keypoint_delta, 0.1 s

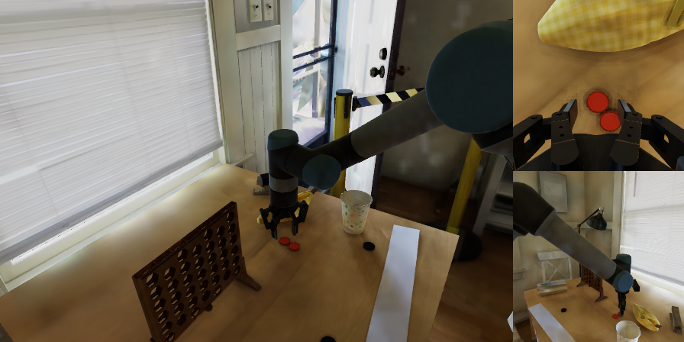R 46 593 729, 0 100 0, 97 0 24, 48. Camera 633, -3 47 88, 100 6 0

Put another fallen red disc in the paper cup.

R500503499496500500505500501
